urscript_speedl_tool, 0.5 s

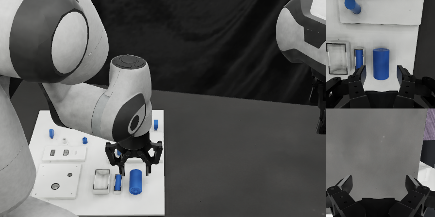R 314 593 647, 2 100 2, -11 2 -99, 85. L -70 836 709, 0 100 -1, 100 0 4, 50. Camera 908, 0 67 75, 100 0 0

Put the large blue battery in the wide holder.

speedl(in_tool([0.000, 0.000, 0.000, 0.00, 0.00, 0.00]), a=5) # right
rq_move(0) # right
speedl(in_tool([0.000, 0.000, 0.020, 0.00, 0.00, 0.00]), a=5) # left
rq_move(104) # left
